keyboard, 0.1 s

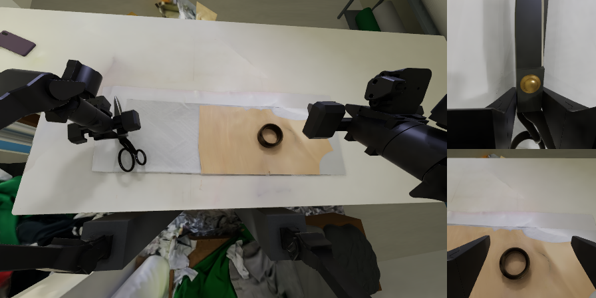R 255 265 158, -4 66 75, 100 2 4, 86. L -322 493 159, 1 100 -4, 96 1 29, 19. Camera 539, 7 97 23, 100 -7 0

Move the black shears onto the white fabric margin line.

L> a6 f1 w2 e4 x19
